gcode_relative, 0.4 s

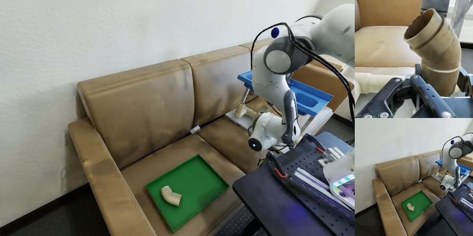R 336 -291 173, 12 -98 -16, -99 -13 9, 50. Camera 29 642 820, 64 -40 -66, -47 -88 7

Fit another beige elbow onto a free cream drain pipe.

G91 G1 X0.4 Y0.4 Z-13.7 A1.3 B-1.1 C-4.4 S8.9
